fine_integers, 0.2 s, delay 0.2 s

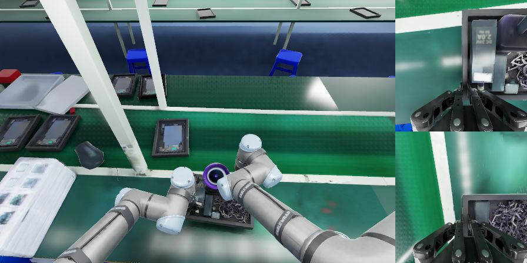R 495 -170 84, -1 0 -100, -99 10 1, 15. L 346 72 87, 0 0 -100, -10 -100 0, 14. Camera 64 0 965, 64 4 -76, 4 -100 -2
49538,-16966,8354,21003,-23285,-32,1509,34551,7178,8730,31345,-1541,-50,1370

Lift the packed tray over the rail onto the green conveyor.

62096,-18340,9248,21523,-22793,-26,38,46217,5210,9503,31384,-771,-23,38
